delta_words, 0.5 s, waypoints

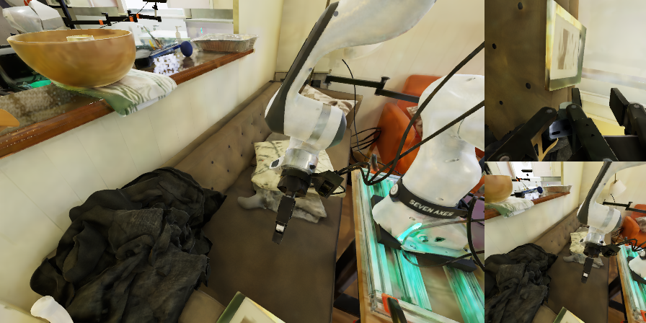R 93 423 241, -34 51 -79, -20 -86 -46, 35. Camera 802, 1 63 78, 100 -2 0

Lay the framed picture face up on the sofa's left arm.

done
